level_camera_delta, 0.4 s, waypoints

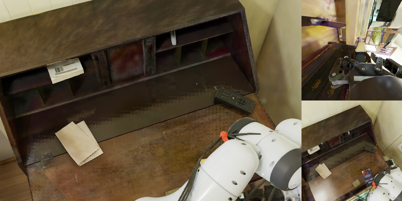R 280 1231 398, -98 21 -5, -21 -97 -11, 80. Camera 1198, -1 83 56, 100 1 0

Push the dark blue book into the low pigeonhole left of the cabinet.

R488492499504501500458
